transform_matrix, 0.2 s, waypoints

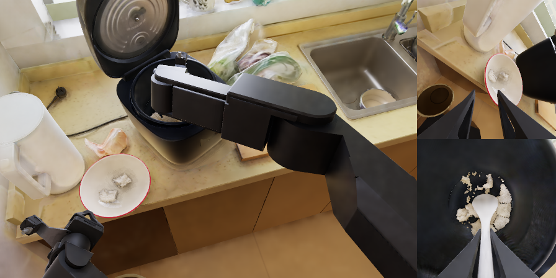R 627 8 168, 37 -9 -93, -38 -92 -6, 16. L 408 284 102, 78 0 -62, 42 -74 53, 40. Camera 113 71 773, 54 -15 -83, -27 -96 0
right matrix: 0.847 -0.385 0.366 0.627 -0.379 -0.921 -0.091 0.008 0.372 -0.061 -0.926 0.168; gripper: 0.016
left matrix: 0.461 0.420 0.782 0.408 0.676 -0.737 -0.003 0.284 0.575 0.530 -0.623 0.102; gripper: 0.040

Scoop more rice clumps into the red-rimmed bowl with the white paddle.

right matrix: 0.857 -0.385 0.342 0.634 -0.395 -0.918 -0.043 -0.002 0.330 -0.098 -0.939 0.163; gripper: 0.000
left matrix: 0.466 0.421 0.778 0.408 0.671 -0.742 -0.001 0.284 0.577 0.523 -0.628 0.102
